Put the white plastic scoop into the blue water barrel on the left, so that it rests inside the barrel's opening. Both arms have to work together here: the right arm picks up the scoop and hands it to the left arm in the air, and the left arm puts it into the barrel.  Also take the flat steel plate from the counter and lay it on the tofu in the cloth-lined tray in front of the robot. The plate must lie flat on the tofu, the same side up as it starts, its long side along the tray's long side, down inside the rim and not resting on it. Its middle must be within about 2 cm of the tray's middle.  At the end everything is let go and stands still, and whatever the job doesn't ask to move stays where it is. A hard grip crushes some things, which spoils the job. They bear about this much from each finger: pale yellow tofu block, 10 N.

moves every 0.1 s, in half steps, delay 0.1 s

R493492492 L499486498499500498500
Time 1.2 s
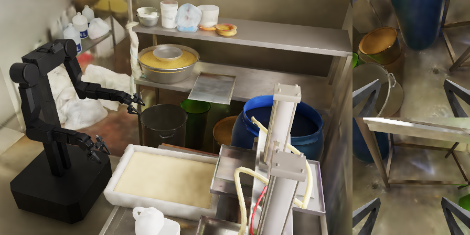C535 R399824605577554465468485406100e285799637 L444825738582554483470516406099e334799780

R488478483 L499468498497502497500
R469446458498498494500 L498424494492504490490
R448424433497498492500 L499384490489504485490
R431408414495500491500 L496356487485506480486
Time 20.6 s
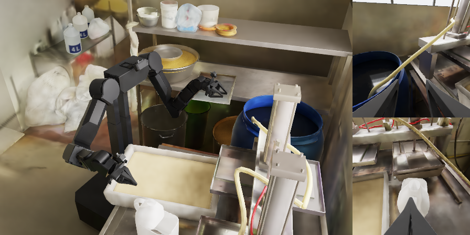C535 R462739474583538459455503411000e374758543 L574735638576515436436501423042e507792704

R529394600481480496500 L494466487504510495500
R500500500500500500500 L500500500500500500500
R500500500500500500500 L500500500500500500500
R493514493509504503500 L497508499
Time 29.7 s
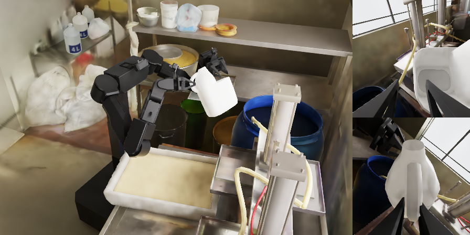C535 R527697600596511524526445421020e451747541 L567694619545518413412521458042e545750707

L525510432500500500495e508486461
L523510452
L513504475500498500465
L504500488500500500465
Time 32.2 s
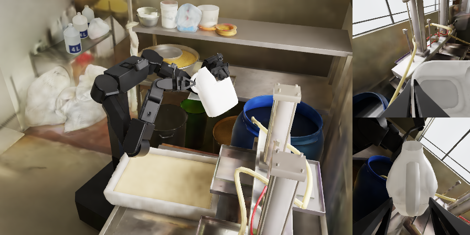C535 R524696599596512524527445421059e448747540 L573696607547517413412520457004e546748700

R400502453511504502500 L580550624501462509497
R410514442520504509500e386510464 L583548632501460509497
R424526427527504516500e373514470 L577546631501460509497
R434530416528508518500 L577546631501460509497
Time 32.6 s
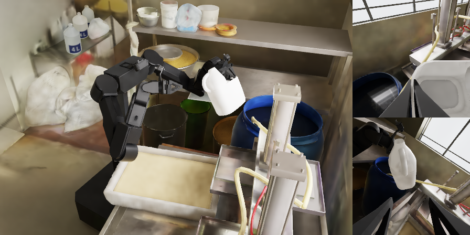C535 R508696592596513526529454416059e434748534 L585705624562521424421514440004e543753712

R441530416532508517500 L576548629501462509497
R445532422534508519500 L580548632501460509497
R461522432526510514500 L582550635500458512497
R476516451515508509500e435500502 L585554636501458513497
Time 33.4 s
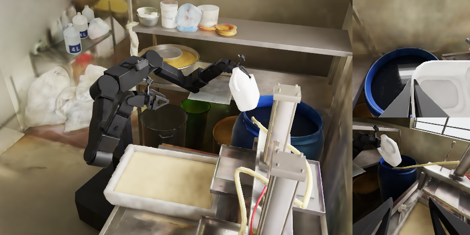C535 R492702572594520526530485406059e403752532 L615724668587532463460505409004e534758731

R501506494 L609552594500454526497
R501506494 L613542582499454527497
R502506496 L606552565497456528497
R501504497 L600568555499458532497
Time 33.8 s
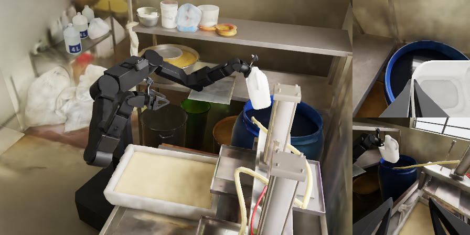C535 R492703572594520527530486406059e402752532 L637733688588547494494499400004e539752726

L580586546498468530497
L563592543499474527497
L537610535499480524497
Re492492495 L521618525500488522497
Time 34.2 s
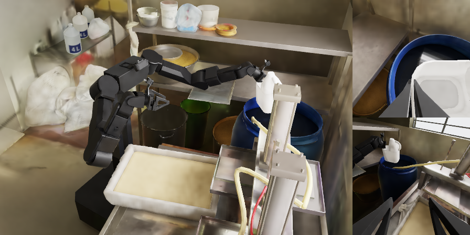C535 R492703571594520526529486405059e402752532 L652747694579561510513498401004e546744715

Re492492495 L506622513499494517497
R501504497 L499622510496496517497
R502504503 L497604509497498514497
R502504503 L493594512499498513497
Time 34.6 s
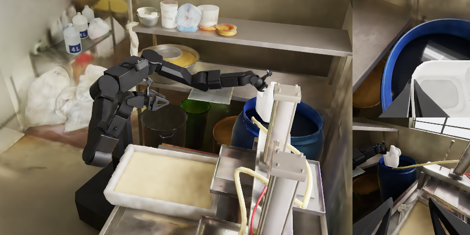C535 R492703571594520526529486405059e401751532 L655765695573567512517500401004e547745711

R502502503 L495566510497498507497
L497550509
L497528509
L495518508
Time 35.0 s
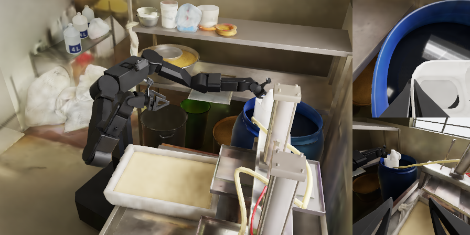C535 R492703571594521526529486405059e401751532 L654777695571569512517500401004e546747710

L497512507
L497508507
L497510507
L497510507
L499508506
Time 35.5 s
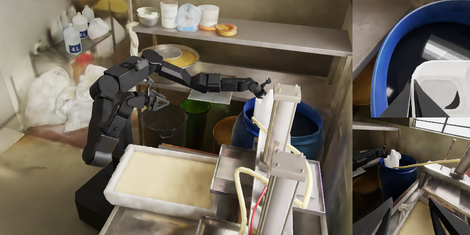C535 R492703571594521526529486405059e401751532 L654777695571569512517500401004e546747710

L499506506
L499506506
L499506506
L499506506
L499506506
L499506506
L499506506
L499506503
L499506503
L498506501
L498506504
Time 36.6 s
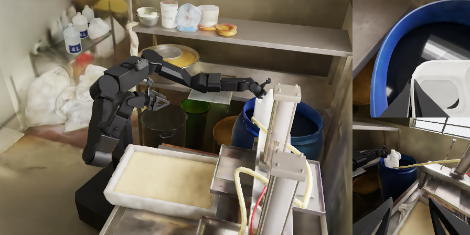C535 R492703571594521526530486405059e401751532 L654777696571570511517499401004e546747710

L498506501
L498506501
L498506501
L499506503
L498506501
L498506501501500502531
L498504501501500502531
L498504501501500502524
L500498500500500500505
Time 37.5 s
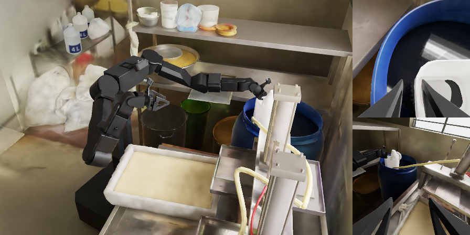C535 R492703571594521526530486405059e401751532 L654778696570570512518499402031e546747710

hold
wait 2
L499482498
L498466497
L497424495
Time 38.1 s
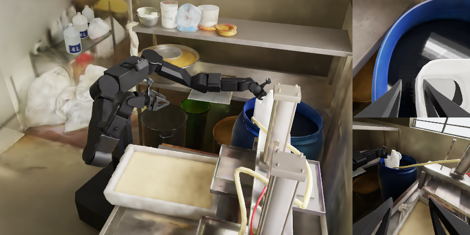C535 R492703571594521526530486405059e401751532 L653778696569571512518499402033e546747710

L496388493502502492500
L487368501510502479500
L470384510519502474500
L437432510530506466511
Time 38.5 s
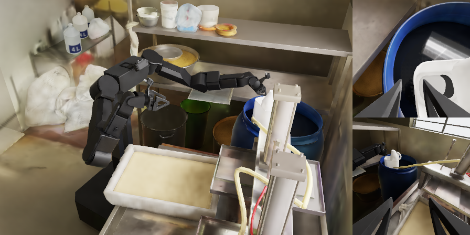C535 R492703571594521526530486405059e401751532 L649766696568572514519502402033e544749714

L414472508538508463511
L397494507544510465514
L395488506544510465508
L393492507544510472509
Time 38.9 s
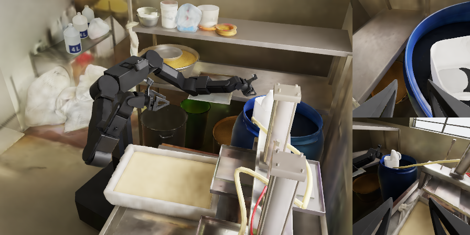C535 R492703571594521526529486405059e401751532 L634767701578556529520522404046e534761726

L391504511545510481506
L393520515547510491506
L394530521547508498500e441512564
L396536524547504503500e442510557
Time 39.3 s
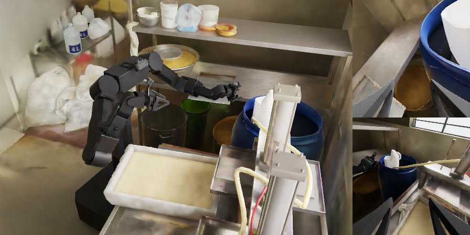C535 R492703571594521526529486405059e401751532 L610775709583534544521554419056e520767743

L393548526544502509500
L397544529547504510500
L398544530548504512500
L399550528548502514505e424526533
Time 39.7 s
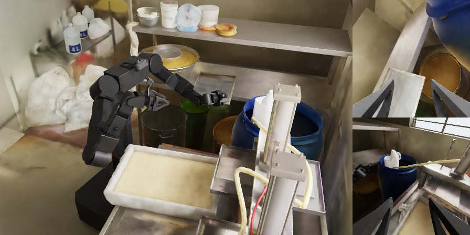C535 R492703571594521526529486405059e401751532 L588788718579524557516581443057e508768753

L399552525546504513505e411538524
L399560532535494513505
L409556528536492515500
L435538540530484509500e403552489
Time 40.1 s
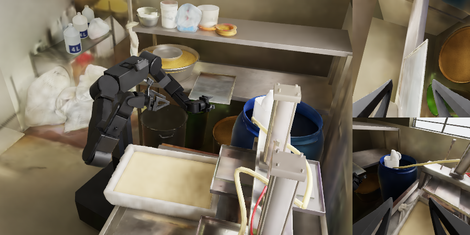C535 R492703571594521526529486405059e401751532 L568800726576511565506597477062e492773758

L445538548522476507500e404556477
L464534559519468507500
L483522566516464506500
L503508567511460502500e466548448
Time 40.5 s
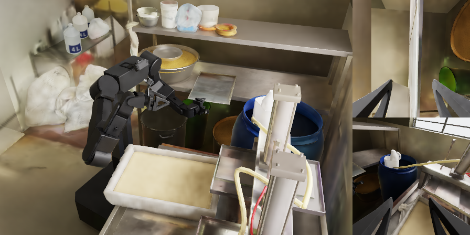C535 R492703571594521526529486405059e401751532 L557808736565505576500600494063e477781756

L511506564506458498500e479552435
L517502541500466496500
L519496526500478496500
L514492507501492494500e502518470
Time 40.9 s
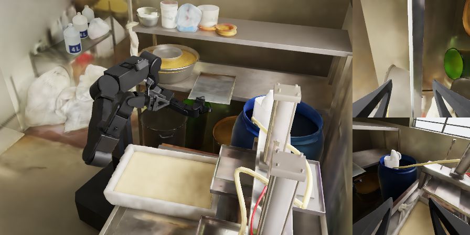C535 R492703571594521526529486405059e401751532 L556811750541501591497600500063e471788747

L513488499e496516476
L507496488495498496500
L510494486
L514490489497502495500
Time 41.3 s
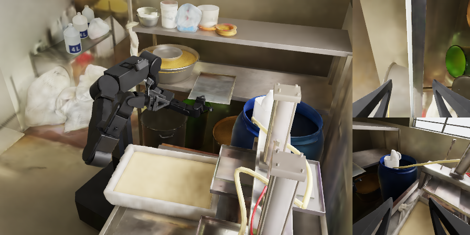C535 R492703571594521526529486405059e401751532 L556811752538500593497600502063e471790745

L514488489497502495500
L508490490
L503494493
L501498494
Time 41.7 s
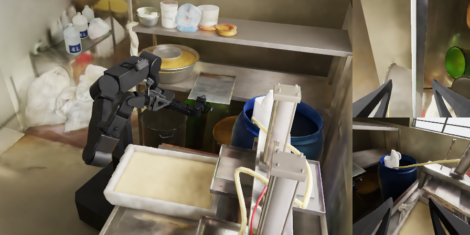C535 R492703571594521526529486405059e401751532 L557811752538500592498600501063e472790744

L502498496
L502496496
L502496499
hold
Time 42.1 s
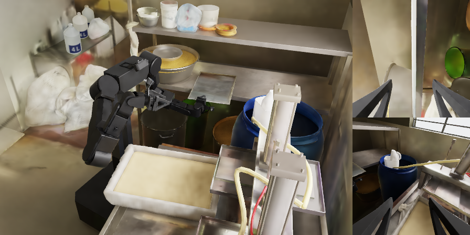C535 R492703571594521526529486405059e401751532 L558811751538500592498600501063e472790744

hold
hold
L507500510502500499489
L511500521502500499489
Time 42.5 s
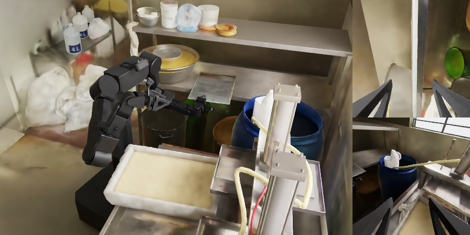C535 R492703571594521526529486405059e401751532 L558810751539500592498600500061e472790744

L517500534502498499476e494512483
L518506543501498502484e489516476
L508512542498494501479
L505516533499496503488
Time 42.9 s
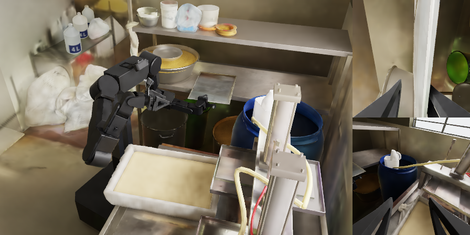C535 R492703571594521526529486405059e401751532 L562808755540499592501600501034e471792742

L505510526501498502471e497508488
L503510515499498503479e496510486
L497502509500494500492
L500496504
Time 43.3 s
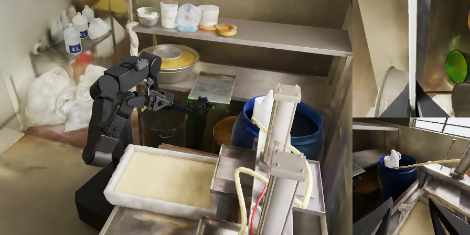C535 R492703571594521526529486405059e401751532 L562811759540500592499600500004e470793739

L502498506
L502496506
L501484502504500500496
L503470498508502497496
L506444491510506493496e485506491
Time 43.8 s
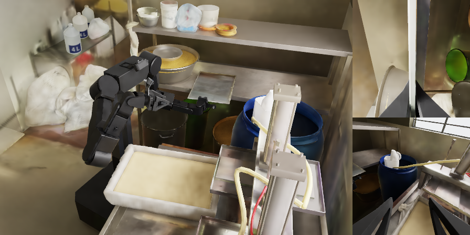C535 R492703571594521526529486405059e401751532 L562811759538500592498600501004e470793739

L510420486511510491496e481508489
L509396480504512488496
L514372477506516487496
L518346476505520482496
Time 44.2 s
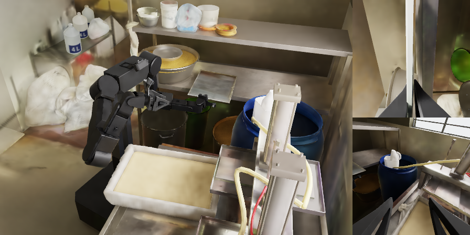C535 R492703571594521526529486405059e401751532 L562803755542499591494600504005e467794737

L522328479508522478496e506490520
L523314480509522477495e516490518
L518310476505518475495
L514316474503516475495
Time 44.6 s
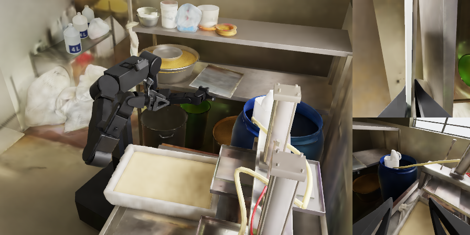C535 R492703571594521526530486405059e401751532 L564785751553500585492600505006e466793740

L516316477507518474495
L511338481506514472495
L506366487504512473495e540492507
L500410493503506479495e524498501
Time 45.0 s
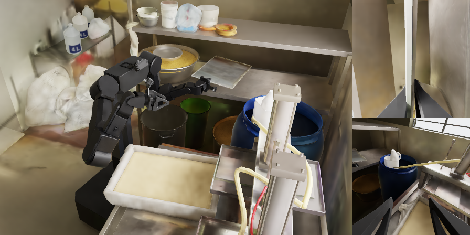C535 R492703571594521526530486405059e401751532 L567765748560498580495600506006e472791743

L497438495502502482495
L493452497503502486495
L497454495503504486495
L497452495504504483495
